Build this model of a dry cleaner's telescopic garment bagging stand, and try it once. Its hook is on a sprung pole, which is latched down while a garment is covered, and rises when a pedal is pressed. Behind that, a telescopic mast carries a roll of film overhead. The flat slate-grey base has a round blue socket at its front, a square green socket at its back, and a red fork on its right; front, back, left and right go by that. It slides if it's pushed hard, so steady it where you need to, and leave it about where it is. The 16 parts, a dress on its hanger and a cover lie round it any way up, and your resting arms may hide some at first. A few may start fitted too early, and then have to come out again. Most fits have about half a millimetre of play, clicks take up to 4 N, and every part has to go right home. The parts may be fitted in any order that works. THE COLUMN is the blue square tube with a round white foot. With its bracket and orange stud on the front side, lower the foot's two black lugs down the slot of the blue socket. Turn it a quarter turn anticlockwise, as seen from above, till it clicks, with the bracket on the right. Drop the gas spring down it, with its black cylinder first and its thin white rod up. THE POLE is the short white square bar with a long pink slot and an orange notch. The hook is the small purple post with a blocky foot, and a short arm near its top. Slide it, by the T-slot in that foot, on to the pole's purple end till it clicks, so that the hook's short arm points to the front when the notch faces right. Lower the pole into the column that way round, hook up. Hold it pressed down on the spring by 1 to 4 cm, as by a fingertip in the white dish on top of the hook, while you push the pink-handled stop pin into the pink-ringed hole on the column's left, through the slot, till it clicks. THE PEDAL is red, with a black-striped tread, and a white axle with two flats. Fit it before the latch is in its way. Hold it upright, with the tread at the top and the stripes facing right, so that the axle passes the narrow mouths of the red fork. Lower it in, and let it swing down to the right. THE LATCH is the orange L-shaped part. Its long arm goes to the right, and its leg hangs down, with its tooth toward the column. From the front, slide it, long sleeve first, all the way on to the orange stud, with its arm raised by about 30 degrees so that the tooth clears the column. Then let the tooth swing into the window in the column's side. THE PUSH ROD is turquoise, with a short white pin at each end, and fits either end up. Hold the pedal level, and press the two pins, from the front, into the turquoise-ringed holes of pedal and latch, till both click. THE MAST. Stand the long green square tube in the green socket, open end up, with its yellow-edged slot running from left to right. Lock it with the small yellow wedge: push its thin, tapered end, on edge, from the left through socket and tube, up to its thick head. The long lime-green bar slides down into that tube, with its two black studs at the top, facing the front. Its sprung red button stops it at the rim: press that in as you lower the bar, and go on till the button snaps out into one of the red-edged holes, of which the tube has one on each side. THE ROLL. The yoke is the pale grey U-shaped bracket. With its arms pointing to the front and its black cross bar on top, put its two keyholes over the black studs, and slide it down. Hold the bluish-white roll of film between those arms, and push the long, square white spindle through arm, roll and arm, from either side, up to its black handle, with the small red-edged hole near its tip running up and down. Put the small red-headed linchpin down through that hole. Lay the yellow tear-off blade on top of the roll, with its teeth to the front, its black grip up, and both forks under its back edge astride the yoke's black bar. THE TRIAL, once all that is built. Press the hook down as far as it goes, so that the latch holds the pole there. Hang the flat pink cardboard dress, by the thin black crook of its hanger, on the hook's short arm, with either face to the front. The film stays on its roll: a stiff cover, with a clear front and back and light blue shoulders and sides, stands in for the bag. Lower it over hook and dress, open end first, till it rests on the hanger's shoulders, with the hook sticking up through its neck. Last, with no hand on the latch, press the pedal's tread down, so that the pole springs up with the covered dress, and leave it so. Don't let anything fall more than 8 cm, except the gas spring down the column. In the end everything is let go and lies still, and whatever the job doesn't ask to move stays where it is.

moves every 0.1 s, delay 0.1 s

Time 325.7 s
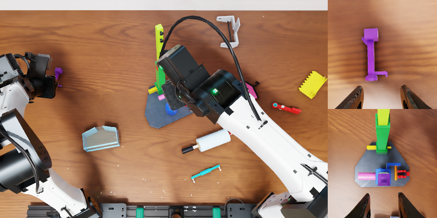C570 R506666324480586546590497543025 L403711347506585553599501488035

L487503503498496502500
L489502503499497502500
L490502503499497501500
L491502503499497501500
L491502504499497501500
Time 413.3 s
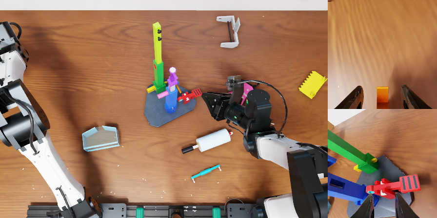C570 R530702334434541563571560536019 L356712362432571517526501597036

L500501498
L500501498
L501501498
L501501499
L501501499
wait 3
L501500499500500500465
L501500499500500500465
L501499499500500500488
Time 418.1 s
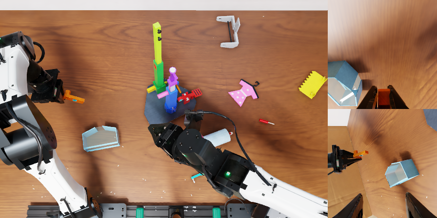C570 R490679298431551552543586473039 L420701326525596486501514599010

R497491502 L545484491501493481491
R499496501 L542485492501494482491
R499497500 L543485492501493481491
L545484490501492480491
L542484491501493481491
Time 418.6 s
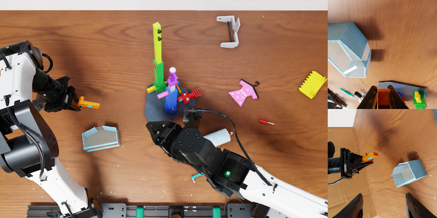C570 R489677299431549553542587473039 L433700320544588485498518598010

L543483492501493480491
L545483491500492479491
L542484492500493481491
L543483493500492480491
L544483493501492479491
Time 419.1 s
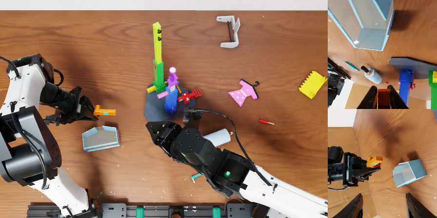C570 R489677299431549553541587473039 L448698312564576484496524597010

L540484495501492481491
L541483496501492480491
L542483495501491479491
L540483496501491480491
L535483498501492482491
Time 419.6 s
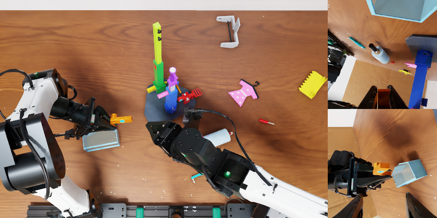C570 R489677299431549553541587473039 L463697305579559486495529596010

L530483501501492484491
L526484502501493485491
L522485503501494487491
L519486504501494489491
L516486505501495490491
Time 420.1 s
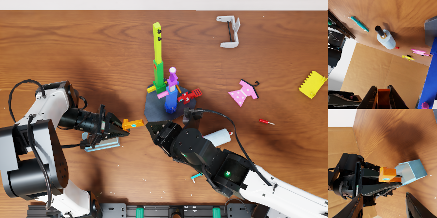C570 R489677299431549553541587473039 L472695301588546489495532595010

L514486505501495491491
L513487506502496492491
L513488505502496492491
L513488505502496492491
L510488506501496493491
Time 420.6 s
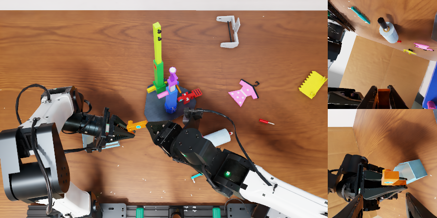C570 R489677299431549553541587473039 L476695299591541491494533594010

L508488507501497494491
L506489508502497495491
L505490508502498495491
L505490508502498496491
L504490508503498496491
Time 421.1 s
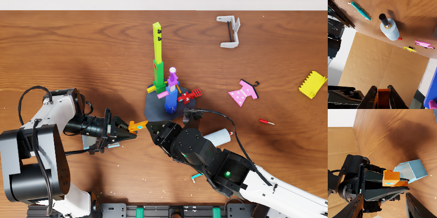C570 R489677299431549553541587473039 L478694299592538492494534594010

L503491507502498497491
L502493507502499498491
L501495506
L500497505
L499498503
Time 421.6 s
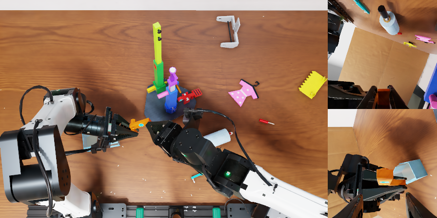C570 R489677299431549553541587473039 L479692300593535494494533594010

L499500502
hold
hold
hold
hold
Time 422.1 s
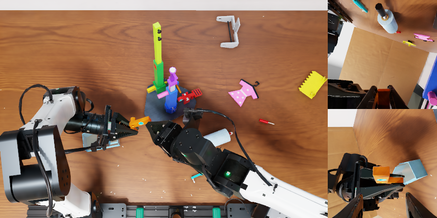C570 R489677299431549553541587473039 L479691301593535494494532595010

R498502503
R496503506500500499500
R492507510
R489512512500499497500
R489516512499499496500
R490516510499499496500
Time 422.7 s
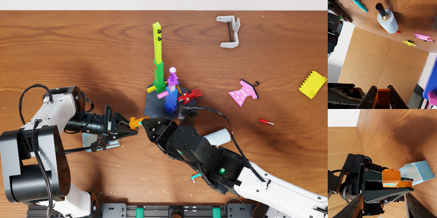C570 R486677301430548553540588474039 L479691301593535494494532594010

R494512508500499497500
R496512507500499497500
R496512507500499497500
R496513507499499497500
R496513508499499497500
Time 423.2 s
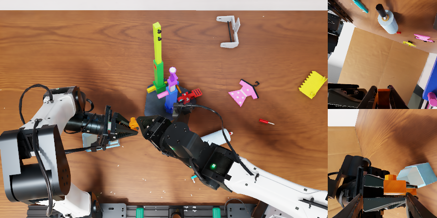C570 R483679303430548553540588474039 L479692301593536494494533594010

R496512508500499497500
R497512508500499497500
R499512507500500497500
R500511507499500497500
R501510506499500497500
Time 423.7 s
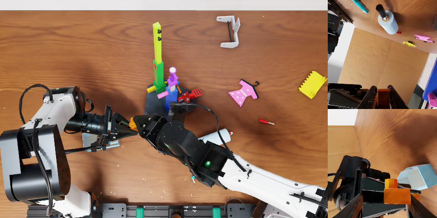C570 R480680304430548552541588475039 L479692301593536494494533594010

R502510506499500497500
R502510505499500497500
R503510505499500497500
R503510505499500497500
R503510505499500497500
R502508504
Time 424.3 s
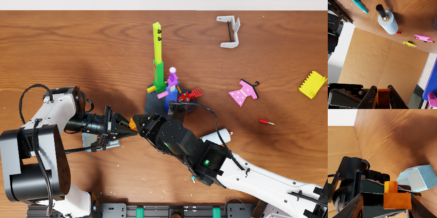C570 R480681305430549552541587474039 L479692301593536494494533594010

R501505502
R501502501
hold
hold
R500501500500500500461
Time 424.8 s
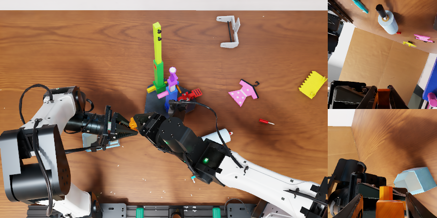C570 R480682306431550552543587474039 L479692301593536494494533594010

R500501500500500500461
R499499500501500500483
R500499500501500500483
R500499500501500500483
hold
R500500500
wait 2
L500501499500500500514
L500501499500500500512
L500501499500500500509
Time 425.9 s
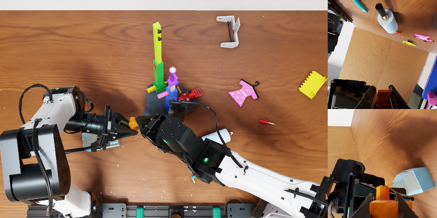C570 R480682306431550552543587475018 L479692301593535494494533594016

R501503499
R501503499
R501503499
R501502498
R501502498
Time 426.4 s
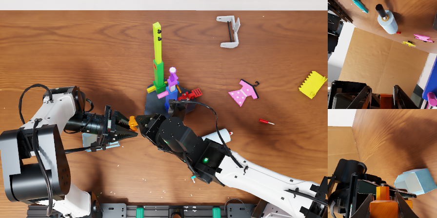C570 R480682306431549553543587475018 L479692301593536494494533594021

R501502499
R501502499
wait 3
R500501500 L497499500
R500500501 L492498502
L485495502
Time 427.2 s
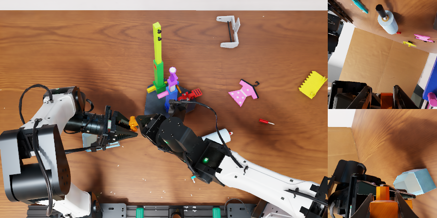C570 R481683306431550553543587475018 L478692300593535493494534594021

L477492505
L473490507504501502500
L472490508507502503500
L477493507507503503500
L482496505506503503500
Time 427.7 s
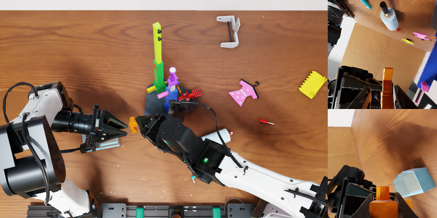C570 R481683306431550552543586474018 L471688301594533495492537593021

R502500500501499499490 L489498503504503502500
R506500501502498499490 L493499503503502502500
R520501503503493497490 L495499504502502502500
R534502505504489495490 L495498504
R531499503504489496490 L495498504
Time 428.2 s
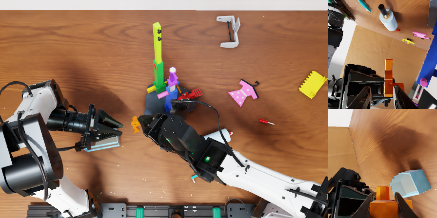C570 R484684307432552552546585474018 L468688301594535494494533594021

R527496501506486498490 L496498504
R529499501507482498490 L497499503
R537503503507481497490 L498499501
R524501498506483498490
R520500497508481500490
